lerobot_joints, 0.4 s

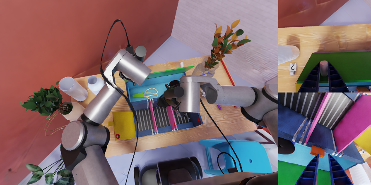R joints -70 -33 57 -102 -53 86 138, 416 7 201, 28 14 -95, -47 88 -1, 22. L joints -74 42 -46 -79 55 87 46, 559 137 274, 43 -1 -90, -2 -100 0, 16. Camera 199 138 895, 37 -2 -93, -19 -98 -5
{"right_j1.pos": -70.0, "right_j2.pos": -32.9, "right_j3.pos": 57.1, "right_j4.pos": -101.9, "right_j5.pos": -53.3, "right_j6.pos": 86.1, "right_j7.pos": 138.5, "right_grip.pos": 21, "left_j1.pos": -74.4, "left_j2.pos": 42.0, "left_j3.pos": -45.9, "left_j4.pos": -79.2, "left_j5.pos": 54.5, "left_j6.pos": 86.7, "left_j7.pos": 45.6, "left_grip.pos": 16}

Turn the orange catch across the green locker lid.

{"right_j1.pos": -69.2, "right_j2.pos": -32.5, "right_j3.pos": 56.0, "right_j4.pos": -101.7, "right_j5.pos": -53.4, "right_j6.pos": 86.5, "right_j7.pos": 137.7, "right_grip.pos": 0, "left_j1.pos": -68.5, "left_j2.pos": 46.3, "left_j3.pos": -46.4, "left_j4.pos": -93.6, "left_j5.pos": 49.4, "left_j6.pos": 85.8, "left_j7.pos": 37.7, "left_grip.pos": 9}
